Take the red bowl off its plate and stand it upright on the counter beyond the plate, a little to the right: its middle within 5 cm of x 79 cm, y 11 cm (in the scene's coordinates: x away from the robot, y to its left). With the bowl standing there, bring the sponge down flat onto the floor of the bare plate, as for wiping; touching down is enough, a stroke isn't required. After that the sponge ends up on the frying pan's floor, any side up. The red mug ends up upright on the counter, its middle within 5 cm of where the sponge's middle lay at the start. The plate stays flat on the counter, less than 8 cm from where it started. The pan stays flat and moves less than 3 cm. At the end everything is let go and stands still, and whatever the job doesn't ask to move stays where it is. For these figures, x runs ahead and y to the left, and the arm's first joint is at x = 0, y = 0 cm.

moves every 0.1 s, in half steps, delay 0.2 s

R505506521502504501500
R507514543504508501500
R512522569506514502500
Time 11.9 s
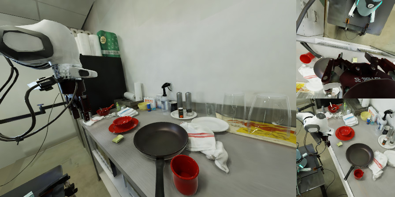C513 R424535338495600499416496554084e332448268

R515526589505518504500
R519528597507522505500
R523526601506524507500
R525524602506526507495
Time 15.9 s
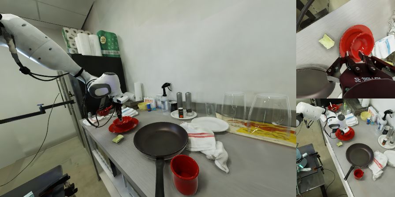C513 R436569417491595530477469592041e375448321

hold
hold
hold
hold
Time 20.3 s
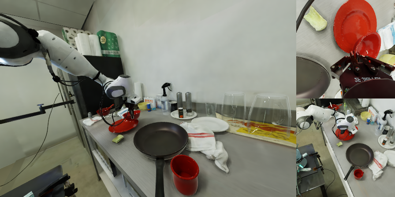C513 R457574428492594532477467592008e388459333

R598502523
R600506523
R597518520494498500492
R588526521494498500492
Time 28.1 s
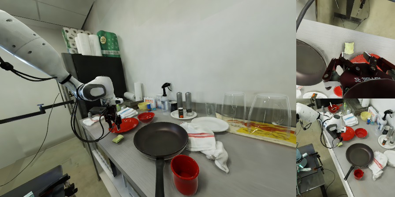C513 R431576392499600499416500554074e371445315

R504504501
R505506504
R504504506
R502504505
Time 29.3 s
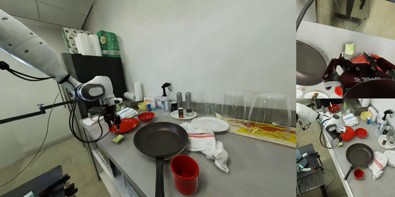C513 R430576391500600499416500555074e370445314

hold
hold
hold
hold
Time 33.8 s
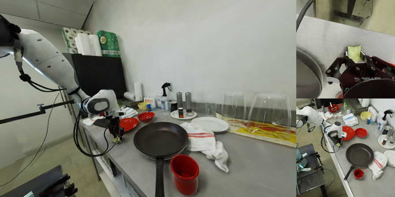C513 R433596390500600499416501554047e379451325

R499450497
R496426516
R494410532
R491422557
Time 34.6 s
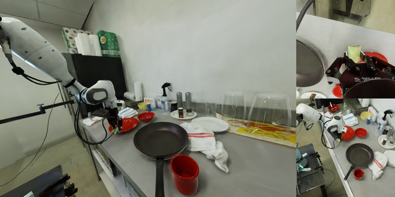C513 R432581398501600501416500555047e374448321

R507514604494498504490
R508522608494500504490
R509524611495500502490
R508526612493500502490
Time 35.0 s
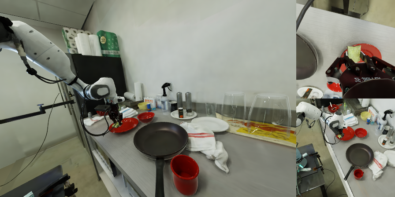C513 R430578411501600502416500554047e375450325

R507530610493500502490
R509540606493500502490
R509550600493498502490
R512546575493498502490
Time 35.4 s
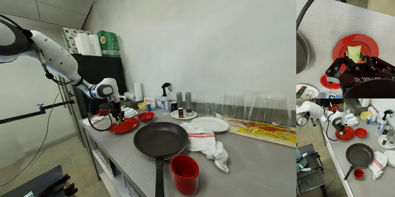C513 R429579425501600502416500555047e378455334

R511556556493498502490
R511560538493500502490
R510560530493500502490
R509556527
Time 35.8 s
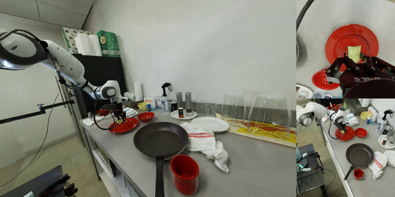C513 R429584435500600502416499555047e381461341

R508542524
R509536523
R508534518
R509534516
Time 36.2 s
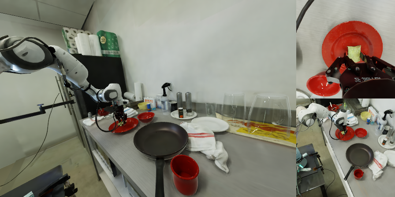C513 R429590436499600500416499555047e383464344

R509536516
R510538519
R510540519
R510534519
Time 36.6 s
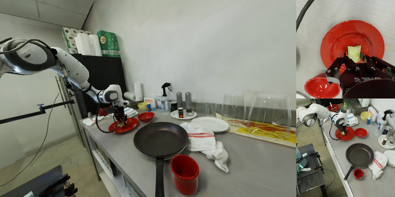C513 R429592436499600499416499555047e383466345

R511530517
R511524517
R511520517
R509518516
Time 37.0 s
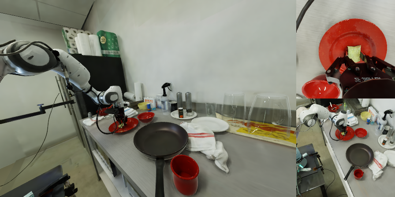C513 R429594436499600499416499555047e384467346

R509518516
R508518514
R506516511
R505514504
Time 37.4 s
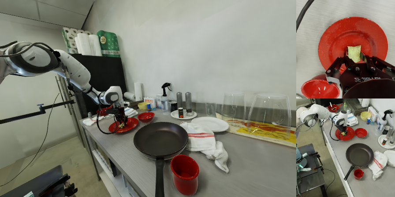C513 R430595437499600499416500555047e384468347

R503514499
R501514496
R500514496
R500514494
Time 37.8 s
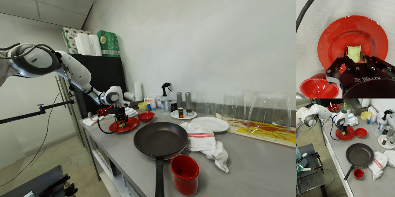C513 R430595439500600500416500554047e384469348

R500514494
R500488494
R501462492
R514426480
R527392463
R539384444
R545386427
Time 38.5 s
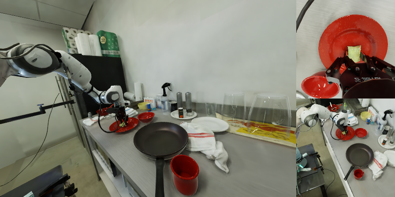C513 R432592439500600500416500555047e384468347

R550410414
R551432406499494504490
R549452401498494506490
R545464399498494506490
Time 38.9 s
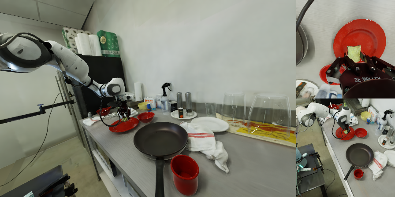C513 R441579434502600499417502556047e384463342

R542470401500494506490
R540472402500494506490
R539474404502494507490
R540474406502496507490
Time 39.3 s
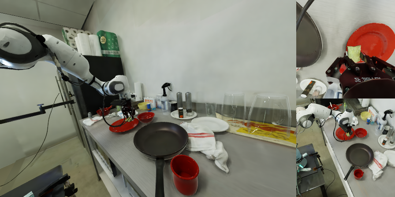C513 R452577423502600498417503556047e386461337

R540476408502496505490
R539476410504496506490
R538476412504496506490
R537476414506496507490
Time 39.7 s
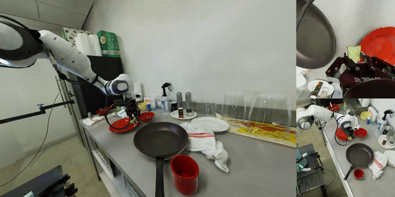C513 R463576411503600497417504556047e388460333

R539478416506496507490
R539478416506494507490
R538478418506494507490
R540478419506496507490
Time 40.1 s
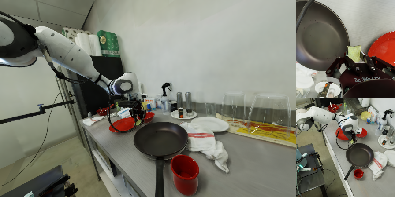C513 R474576398502600496417504556047e392459330

R541478421506496507490
R544478425506496507490
R545484427506496507490
R548488431506496507490
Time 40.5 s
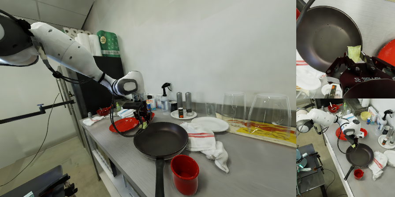C513 R483576388502600496417504556047e394459327

R548500435506496507490
R551514438506496507490
R547534445506496507490
R542548456507496505490
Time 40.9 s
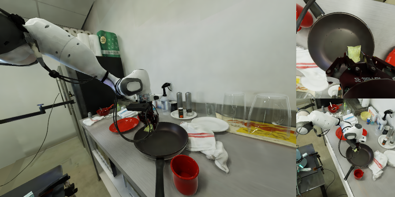C513 R491576377502600496417504556047e397460324

R529538475507496505490
R519540490507496503490
R511536500507496503490
R507534503508496501490
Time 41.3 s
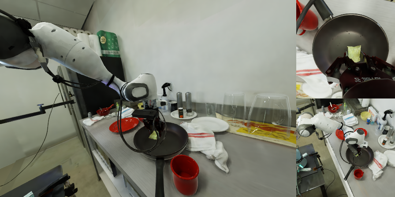C513 R497584369500600495417503556047e402464324

R506530502508496501490
R506516502508496501490
R504510501508496501490
R504506501508496501490
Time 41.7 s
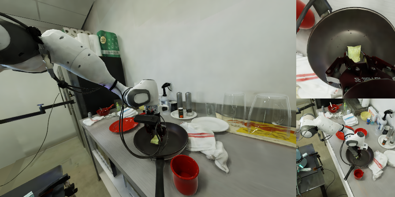C513 R498591369500600495417503556047e405467326

R504504501510496502490
R502506501509496504490
R501508503507498503490
R501508503508498501490
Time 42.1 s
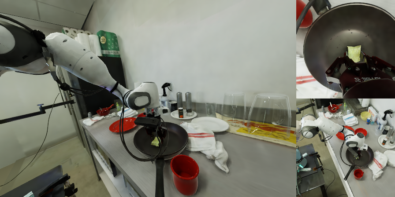C513 R498594369501600495417503555047e406468326

R500504504508498501490
R500504504508498501490
R500504504508498501490
R500504504508498501490
R500504504508498501490
R499504504508498501490
R499504502507498503490
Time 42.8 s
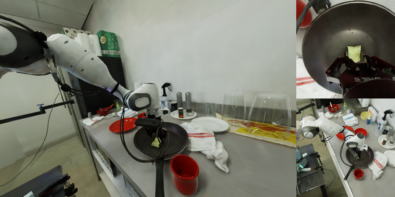C513 R499595368501600496417503555047e406469327

R497504501
R496502500
R496502500
R496502500
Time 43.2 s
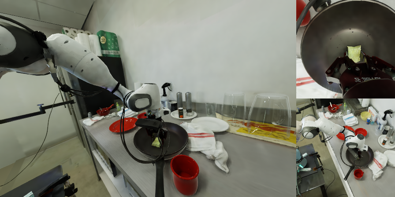C513 R499595369500600499416501555047e407469326

R496502500
R496502500
R496498500500500500520
R496496500500500500520
R496494500500500500520
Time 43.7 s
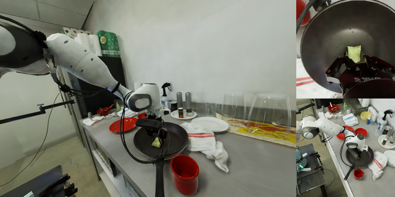C513 R499595369500600499416500555047e407469326

R496492500500500500515
R496482500500500500506
R496474500
R496450500
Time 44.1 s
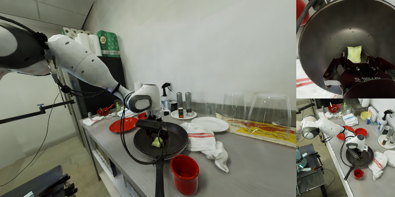C513 R499596369500600499416501554067e407469326

R496426500
R496386494
R492352486
R495338462
R499336440
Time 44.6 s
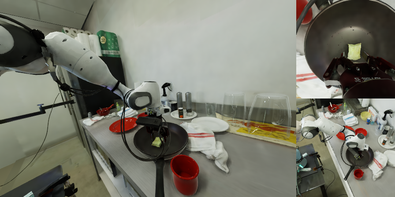C513 R501590370501600500416501554067e406468325

R505364419496498505500
R509392409496498505500
R511422404495498507492
R513440404495498507492
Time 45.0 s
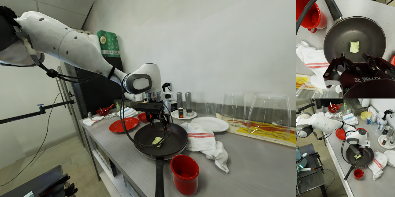C513 R504571364502600501416501555067e401461320

R514454407495500507489
R514458409496500505500
R515464410498500506490
R515466410498498506494
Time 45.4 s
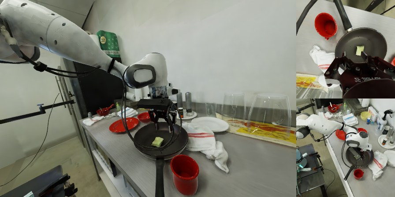C513 R509565351501600501416500555057e401459315

R515468410500498506490
R517472412500500506500
R520474414500500506493
R522478414500500506500
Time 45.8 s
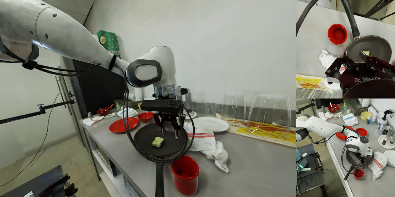C513 R514564335501600500416500554044e403459311

R526482416500500506494
R524486419500500506500
R517486444
R514488452
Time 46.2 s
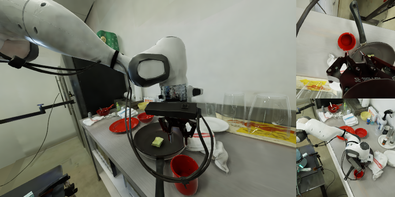C513 R518563324500600500416500554039e405460308

R511490459
R511490461
R508488462
R503484475
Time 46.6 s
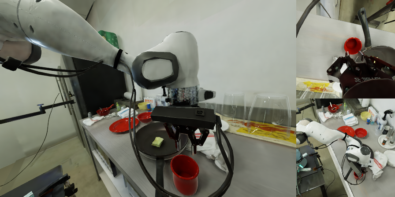C513 R522565315500600500416500554038e408462306

R499486480
R497488486
R497492486
R498494484
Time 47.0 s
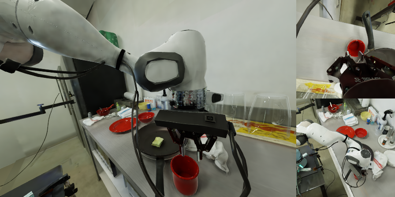C513 R523566312500600500416500554038e409464305

R500494483
R500494483
R501490487
R499484491
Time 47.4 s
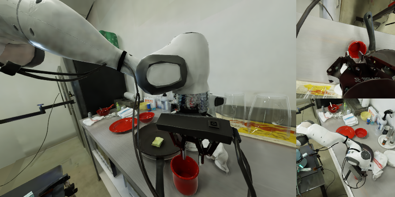C513 R523568310499600500416499554038e410465305

R500480496
R499478497
R497478497
R497480497
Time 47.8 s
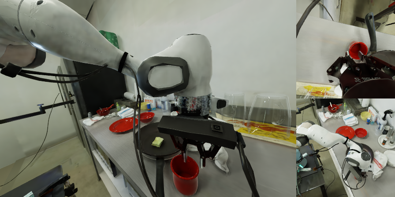C513 R524569309499600500416499554038e411465305

R495482496
R493486497
R494490500
R493494502
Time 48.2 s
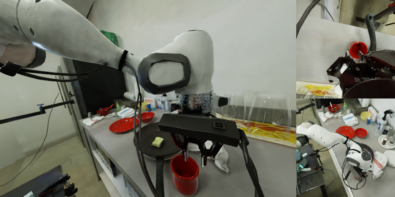C513 R524567309498600500416499554038e411465304

R494498504
R495498502
R495498502
R496498500
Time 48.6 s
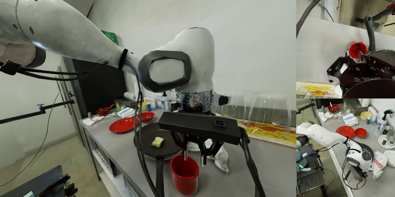C513 R524567309498600500416498554038e411465305

R496498499
R496498499
R496498499
R496500500
R496500500
R496500500
R496502500
R496502500
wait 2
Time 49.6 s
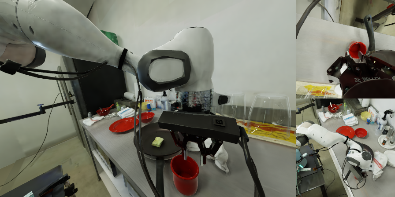C513 R524566309498600500416498554038e411465305

hold
hold
hold
hold
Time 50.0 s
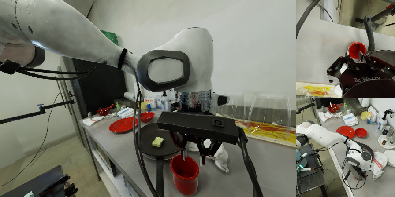C513 R523567309497600500416498554038e410465305

R509524499
R516548498
R516546498
R520558497
R522562498
R522562500
R520554499
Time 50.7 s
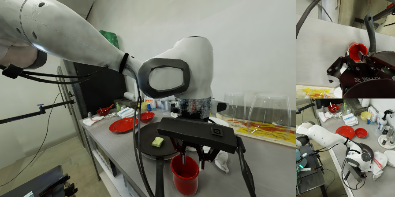C513 R523572309496600500416497555038e412466305

R520548499
R519540501
R519536501
R517534500
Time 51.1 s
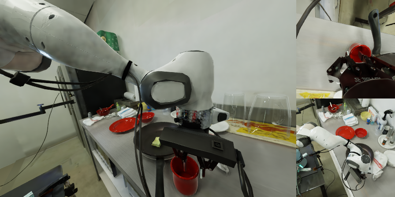C513 R523578308496600500417497555038e414468306

R517534500
R516534502
R516530502
R516524502
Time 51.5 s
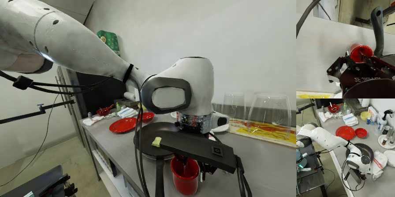C513 R523581308496600500417497555038e414469306

R517520500
R517516500501498496462
R517514500501498496462
R515514499501498498464
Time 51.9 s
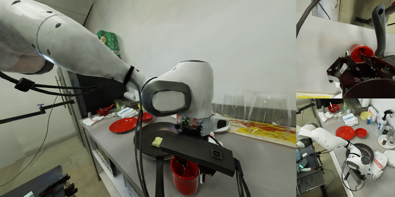C513 R523582308497600500417497555037e415470306

R511510498501498498474
R511506498500498500483
R509500499500498500492
R507500498500500500494
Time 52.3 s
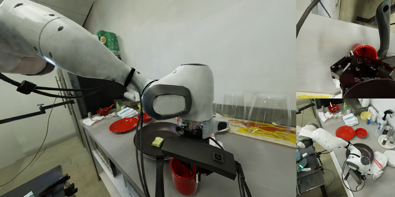C513 R524584309498600500416498555007e416471306

R504500500500500500494
R502500501499500502494
hold
hold
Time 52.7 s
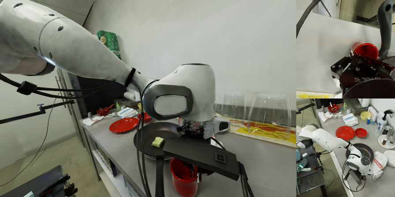C513 R525584308498600500416498554006e416471306

hold
hold
R498476499
R496450499
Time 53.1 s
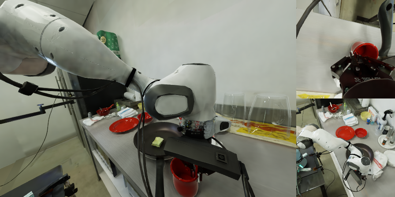C513 R525584308498600500416498554006e416472306

R496408499
R496370499
R477352510
R457346518
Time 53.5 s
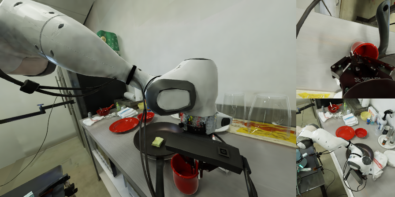C513 R526580309497600501416497554006e416471305

R435374531
R422404543
R407440552496504500494
R398462553496504500494
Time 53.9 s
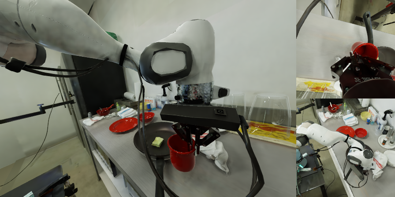C513 R525561313498600502415497553006e410465305

R394476554496504500494
R395480552496504499494
R396482552495506496494
R399484551496506494494
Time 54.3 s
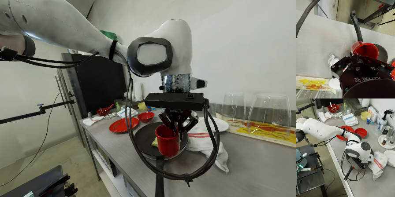C513 R515556323496600502415495552006e403458307

R399486551496506494494
R399486551498504495494
R400486549498504495494
R400486548498504495494
